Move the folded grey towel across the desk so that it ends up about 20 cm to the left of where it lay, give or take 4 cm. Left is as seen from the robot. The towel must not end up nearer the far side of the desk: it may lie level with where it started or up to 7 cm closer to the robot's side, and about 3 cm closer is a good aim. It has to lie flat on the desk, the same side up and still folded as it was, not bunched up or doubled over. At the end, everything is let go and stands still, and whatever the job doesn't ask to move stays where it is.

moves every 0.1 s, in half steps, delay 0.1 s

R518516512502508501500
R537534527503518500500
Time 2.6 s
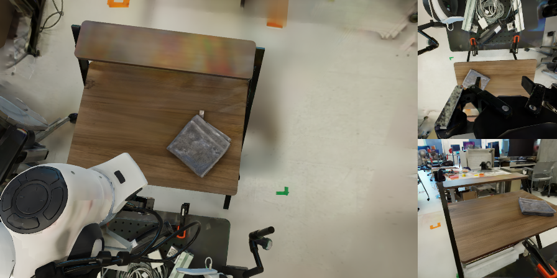C578 R455667251500600499401500517087e433581134

R573566553503534500500
R602596571500548500500
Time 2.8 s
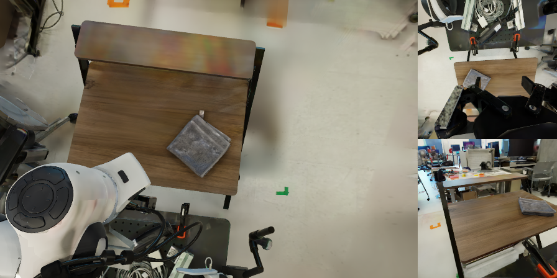C578 R457669253500600500402500520087e434580136

R622616585497556500500
R631628592497558500500
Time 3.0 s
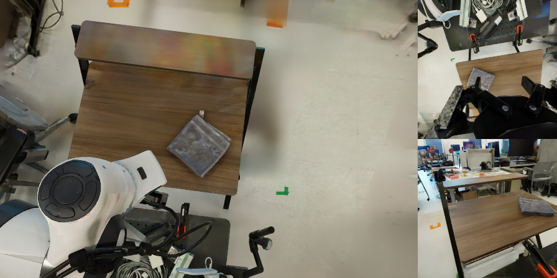C578 R463675257499600502405499532087e435579143

R632628598496560499500
R629626601496560499500
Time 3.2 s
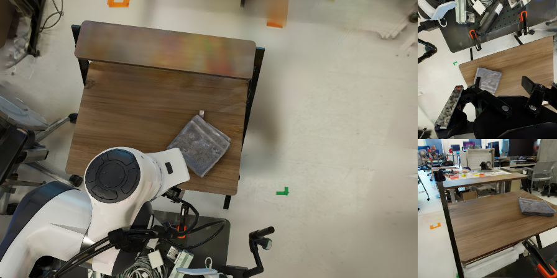C578 R472684262499600502411498545087e438577153

R628628603496560499500
R625630603497560497500
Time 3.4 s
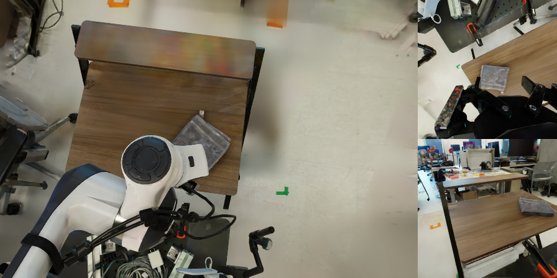C578 R481694268499600501418499558087e442577166

R623634602498560499500
R622638601498562499500
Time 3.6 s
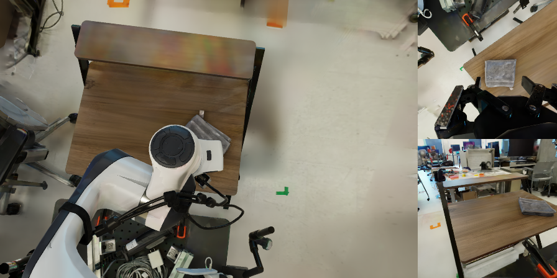C578 R489703274500600501427499569087e447579178

R619642598499562502500
R614646597499562502500
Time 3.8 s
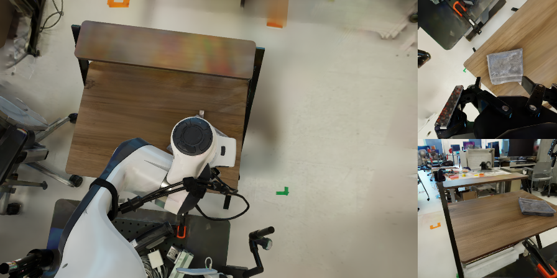C578 R495710278500600500435500576087e451582186

R610652596500562503500
R607656594500562500500
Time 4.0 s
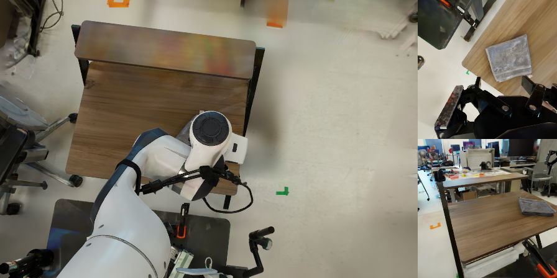C578 R505723285500600500451500587087e457590200

R595650586502558501500
R585642579503554500500
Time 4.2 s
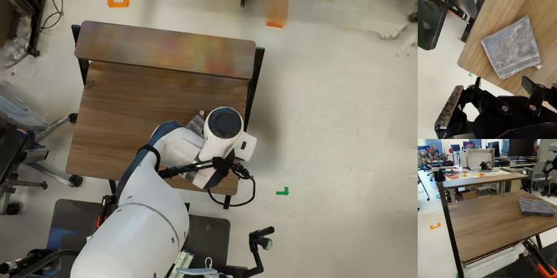C578 R511734290500600499464501593087e462597209

R570620566503544500500
R559600558503538500500
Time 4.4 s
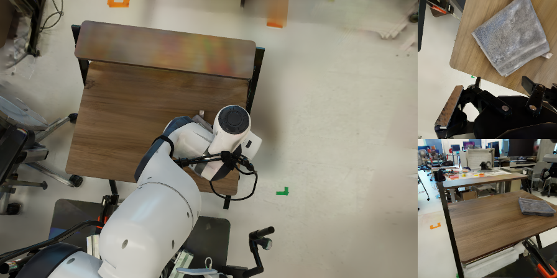C578 R516742293500600499474501596087e465604215

R545572546503530500500
R536552539503524500500
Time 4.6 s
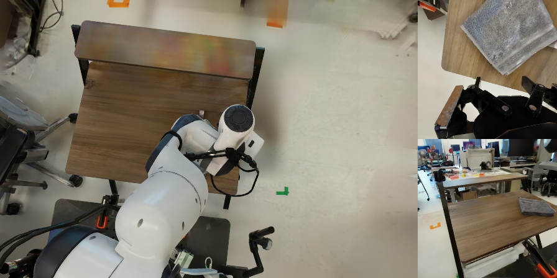C578 R520753296500600499484501599087e468613221

R526532531503518500500
R521520525503514500500
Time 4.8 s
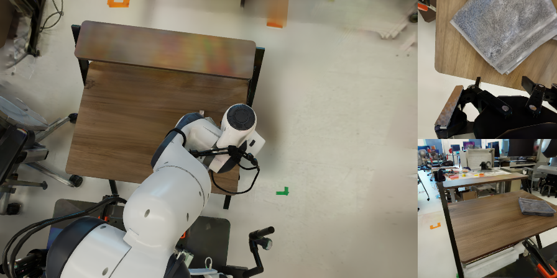C578 R521756298500600498488501599087e469616223

R516510521503510500500
R513504516503508500500
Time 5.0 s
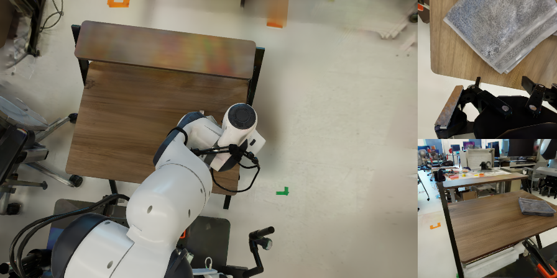C578 R523758299500600499491501600087e469619224

R510500513503506500500
R510498510
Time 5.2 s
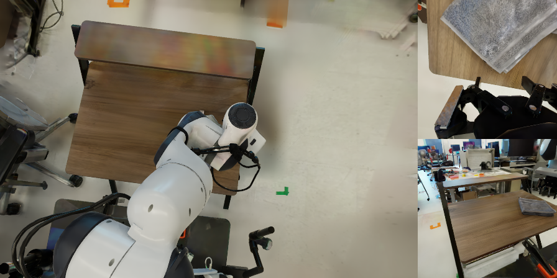C578 R523759300500600499492501600087e469619225

R508498509
R508500509
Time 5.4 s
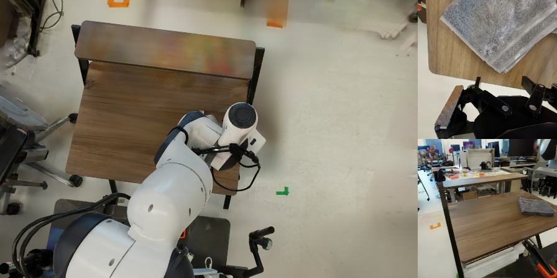C578 R523759300500600499492501600087e469619225

R507500508
R505502507
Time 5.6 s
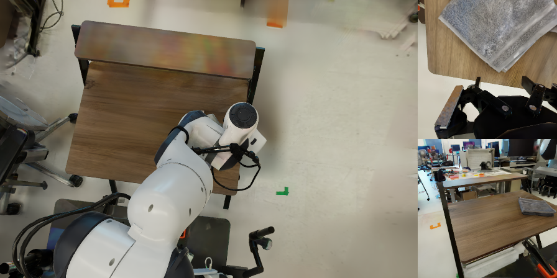C578 R524758300500600500493500600087e469619225

R503502503
hold
